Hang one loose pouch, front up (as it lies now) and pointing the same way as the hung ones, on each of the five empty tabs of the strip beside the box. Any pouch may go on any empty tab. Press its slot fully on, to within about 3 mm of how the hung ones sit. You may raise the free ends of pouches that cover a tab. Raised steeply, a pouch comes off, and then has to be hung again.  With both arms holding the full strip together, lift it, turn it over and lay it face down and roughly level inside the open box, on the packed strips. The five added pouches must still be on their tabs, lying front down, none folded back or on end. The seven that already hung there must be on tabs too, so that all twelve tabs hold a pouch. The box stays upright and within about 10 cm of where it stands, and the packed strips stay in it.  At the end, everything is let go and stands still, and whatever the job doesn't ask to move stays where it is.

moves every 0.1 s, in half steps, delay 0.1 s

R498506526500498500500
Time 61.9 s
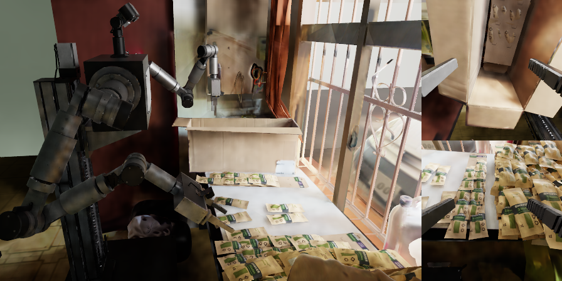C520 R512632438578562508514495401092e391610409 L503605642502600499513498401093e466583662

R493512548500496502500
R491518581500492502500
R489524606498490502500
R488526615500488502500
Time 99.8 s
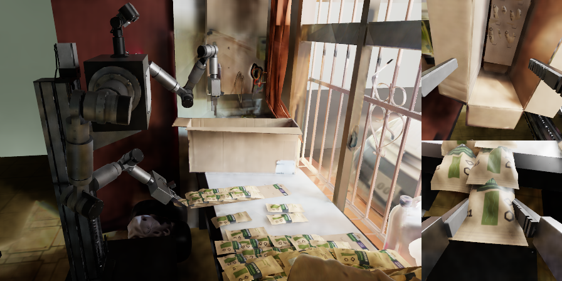C520 R469678535568570523531500405049e396619451 L503605643502600499513498401093e466583662

R495502493500500500515
R500500500500500500508
hold
hold
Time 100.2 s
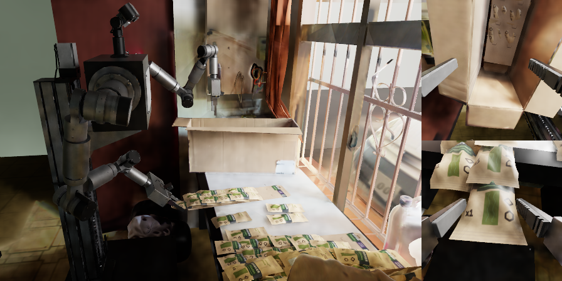C520 R467678533568570523531500405063e392618448 L503605643502600499513498401093e466583662

hold
R500482500
R500466500
R490454497
R482444496
R486468496e471482504
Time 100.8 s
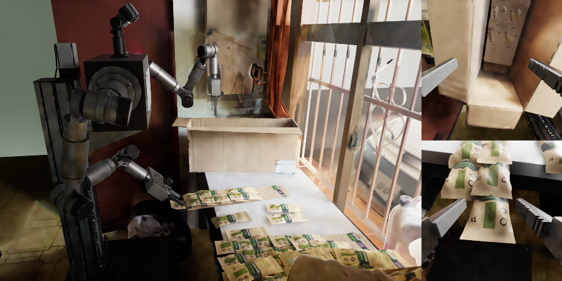C520 R467670532568570523531500405063e390617448 L503605643502600499513498401093e466583662

R496492499e483488506
hold
hold
hold
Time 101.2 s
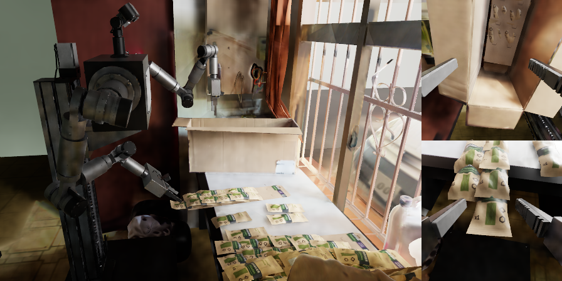C520 R465667532568570523531500405063e387615448 L503605643502600499513498401093e466583662

R524500487
R548500474
R577500458
R598500447
R607500444500502502500
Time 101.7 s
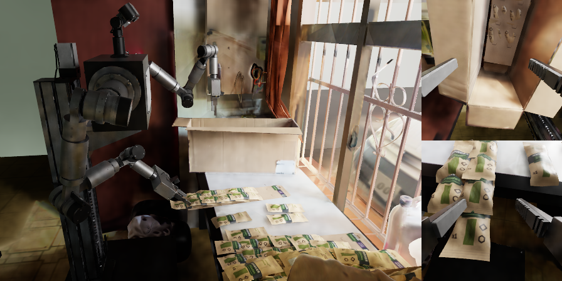C520 R478667525568570522531500405063e392618446 L503605643502600499513498401093e466583662

R607500442
R607498442
R607500442
R585498455
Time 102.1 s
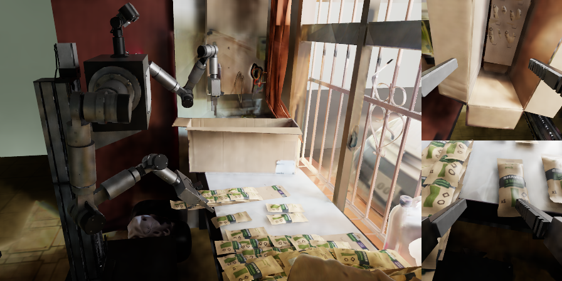C520 R501667513567571522531500405063e406624441 L503605643502600499513498401093e466583662

R561498468e540510491
R531500484e516504500
R507500495
hold
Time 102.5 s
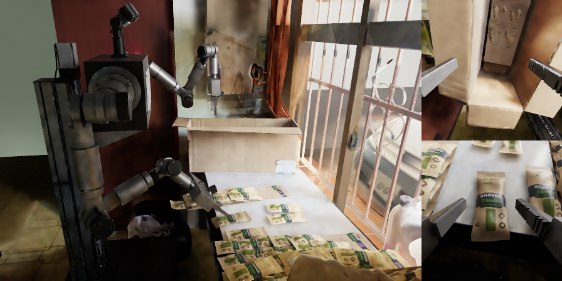C520 R512667507568571522530500405063e414626438 L503605643502600499513498401093e466583662

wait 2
R506520501
R512538504500502502500
R508544501
R504546501
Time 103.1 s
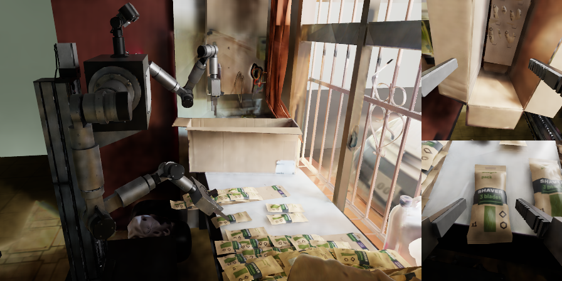C520 R513673507567571521530500404063e415627438 L503605643502600499513498401093e466583662

R502532500
R500514500
R500506500500500500494
R500502500500500500494
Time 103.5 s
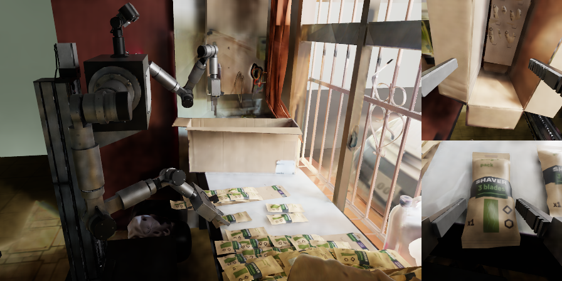C520 R513678507567571521530501404062e415627437 L503605643502600499513498401093e466583662

R500500500500500500488
R500500498500500500488
R500500500500500500488
R500500500500500500488
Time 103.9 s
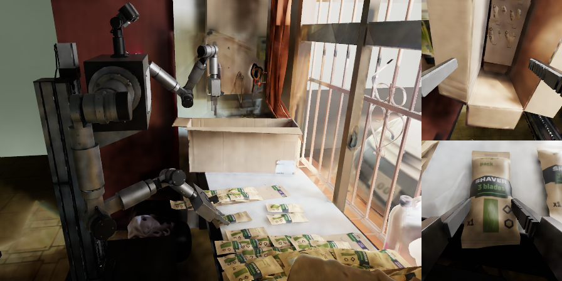C520 R514678507567571521530500404049e415627437 L503605643502600499513498401093e466583662

R500500500500500500488
R500500500500500500494
R500500500500500500494
R500500500500500500494
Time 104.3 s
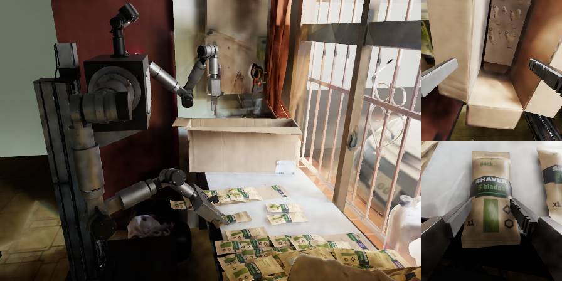C520 R514678507567571521530500404047e415627437 L503605643502600499513498401093e466583662

R500500500500500500504
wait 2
R502474500
R502450502
R522446529500500502500
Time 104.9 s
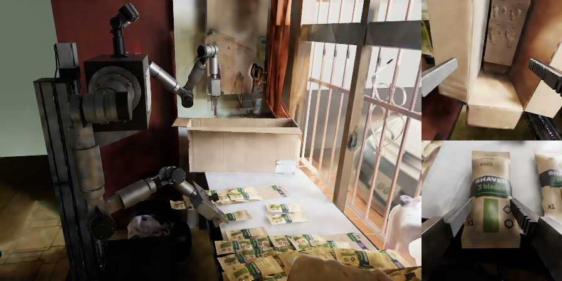C520 R514675507567571521530500405047e416627439 L503605643502600499513498401093e466583662

R541448556499502504500
R557470581499502506500
R570492595499502508500
R573496599497502508500
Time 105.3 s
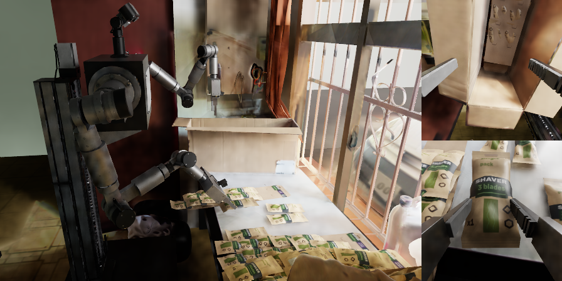C520 R523667520564574520529500404047e428626454 L503605643502600499513498401093e466583662

R572494603497502508500
R573496599499502508500
R573498599499502506500
R554508576
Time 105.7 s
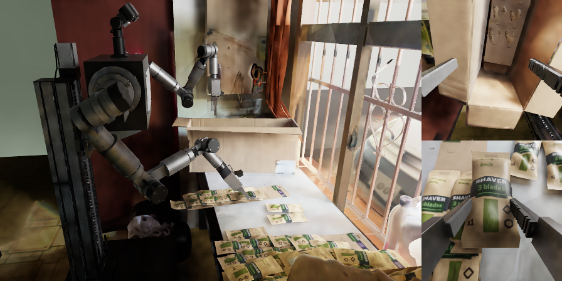C520 R539668541559579516526500404047e447618474 L503605643502600499513498401093e466583662

R539512554
R521510525
R507500505
hold
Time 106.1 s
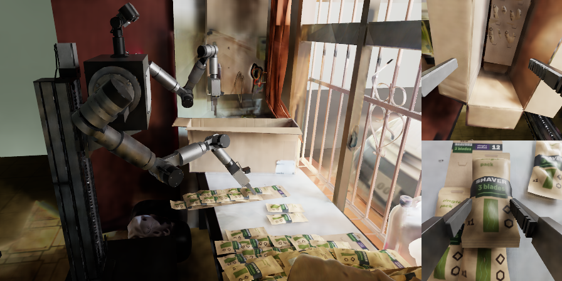C520 R546670550559579516526500403047e457610482 L503605643502600499513498401093e466583662

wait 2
R503510505500500502500
R507520509499498504500
R505518507
R504512503
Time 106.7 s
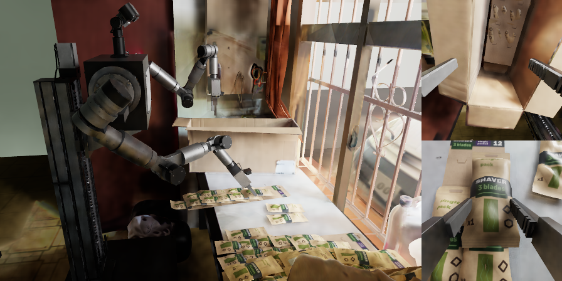C520 R547673551558580516527500404047e458609483 L503605643502600499513498401093e466583662

R502506502
hold
hold
hold
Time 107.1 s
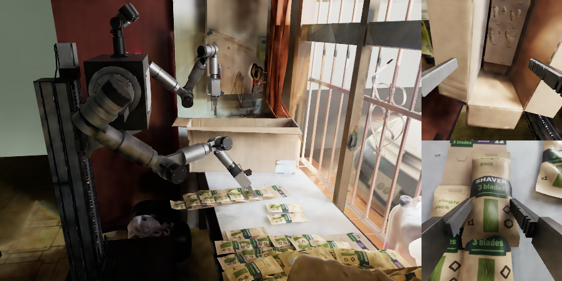C520 R547674552558580516527500404047e459608483 L503605643502600499513498401093e466583662

R500500500500500500514
R500500500500500500510
hold
hold
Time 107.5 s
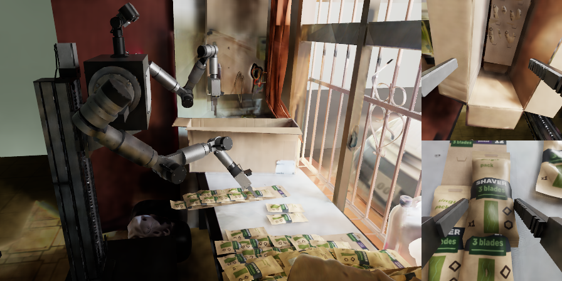C520 R547674551558580516527500404058e459608483 L503605643502600499513498401093e466583662

hold
hold
R500486500
R500472500
R500462500
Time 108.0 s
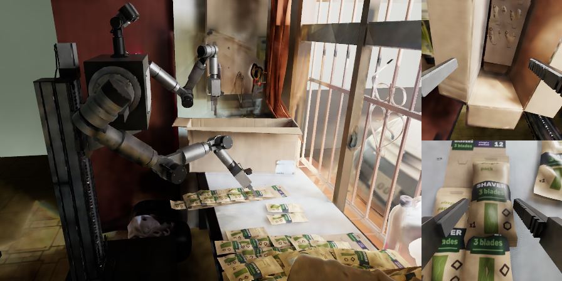C520 R547672552558580516527500404058e459608483 L503605643502600499513498401093e466583662

R500456500
R532478504501482496477
R563502509503464494477
R568512507505468495467
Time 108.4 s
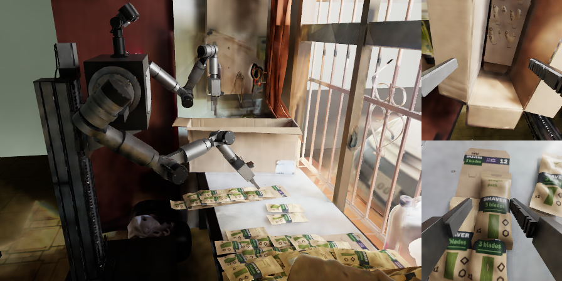C520 R551666553557579523537500407043e462608482 L503605643502600499513498401093e466583662

R561514511503474494476
R548514515500486498472
R540512518500498500481
R521508511500500500491
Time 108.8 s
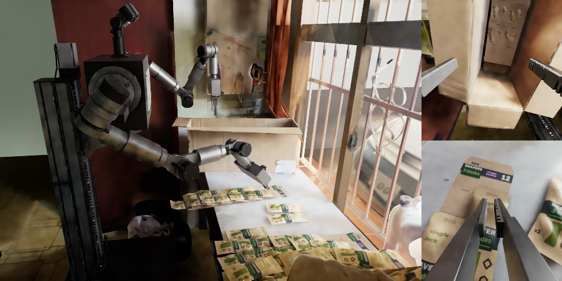C520 R563670555555577532551500414004e471604478 L503605643502600499513498401093e466583662

R506498503
hold
hold
hold
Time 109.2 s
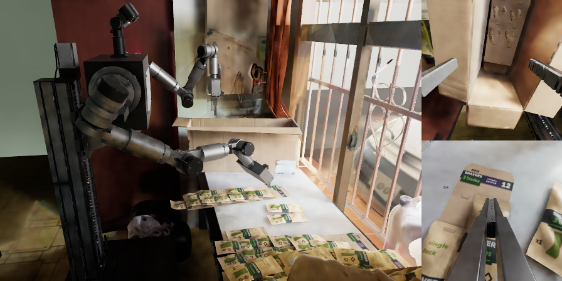C520 R566669556555577532551500414000e474601480 L503605643502600499513498401093e466583662

hold
R502514502
R503526505
R501524504
R500522502
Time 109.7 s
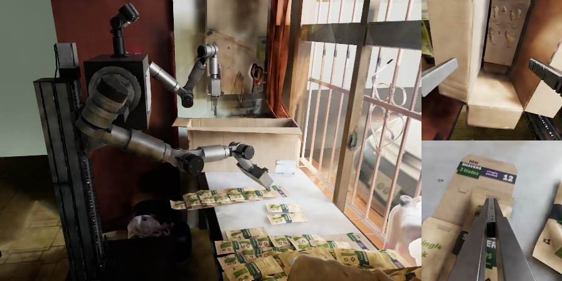C520 R565673556555577532551500414000e475600480 L503605643502600499513498401093e466583662

R500518502
R502516500
R500516500
R500514500
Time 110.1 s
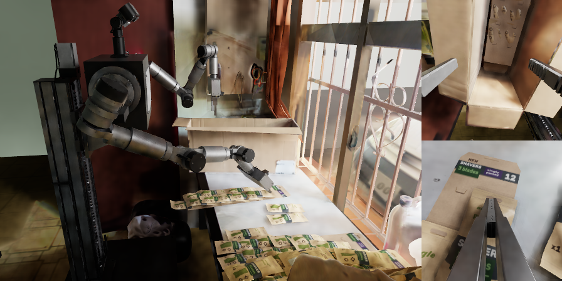C520 R566676557556576533551500414000e476598481 L503605643502600499513498401093e466583662

R500508500
hold
R500486500
R502472500
